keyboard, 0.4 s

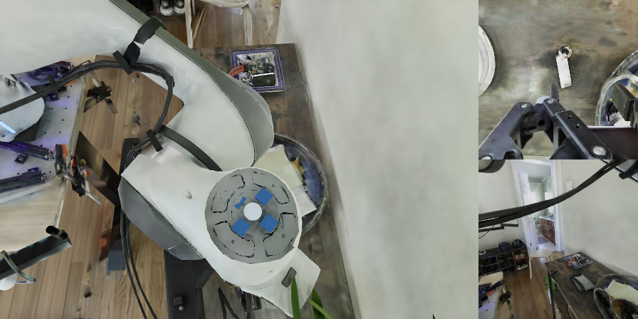R 4 560 76, -1 100 2, -17 -2 99, 59. Camera 700, 0 89 45, 100 0 0

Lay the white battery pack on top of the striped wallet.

> d7 f65 s3 q7 x23
